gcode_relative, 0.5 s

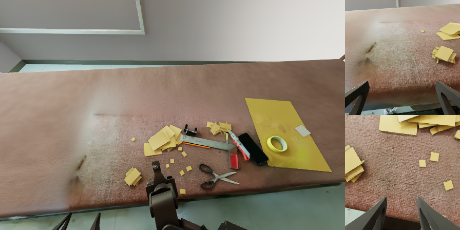R 483 21 65, 41 12 -90, 27 -96 0, 46. L 376 291 76, 94 -1 -35, -2 -100 -3, 99. Camera 426 -17 658, 55 -2 -84, -1 -100 1

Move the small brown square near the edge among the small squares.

T1 G91 G1 X-14.4 Y-50.4 Z-9.4 A0.0 B0.3 C-11.2 S45.6
